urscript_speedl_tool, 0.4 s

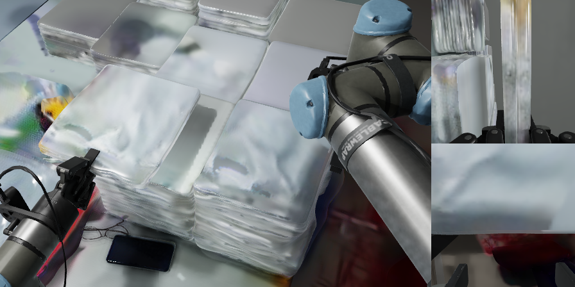R 246 672 545, 0 100 0, 41 0 91, 87. L -243 690 548, 36 -1 93, 0 -100 -1, 21. Camera 971, 0 76 65, 100 0 0

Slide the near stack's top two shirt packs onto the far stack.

speedl(in_tool([-0.009, 0.001, 0.014, 0.00, 0.00, 0.00]), a=5) # right
rq_move(1) # right
speedl(in_tool([-0.002, 0.000, 0.000, 0.00, 0.00, 0.00]), a=5) # left
rq_move(254) # left
